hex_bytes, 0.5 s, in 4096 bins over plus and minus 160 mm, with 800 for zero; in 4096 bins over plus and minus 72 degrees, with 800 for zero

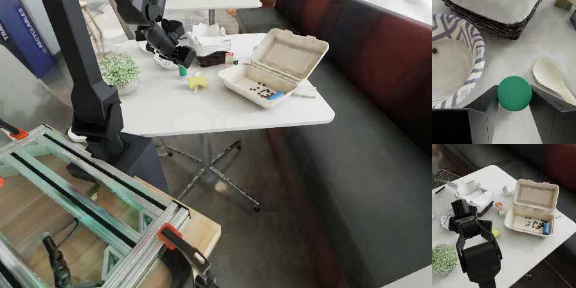R -131 319 743, 35 76 54, 79 7 -61, 24. Camera 376, -1 70 71, 100 2 0

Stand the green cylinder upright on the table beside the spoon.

7BC80D85A800800800FFF
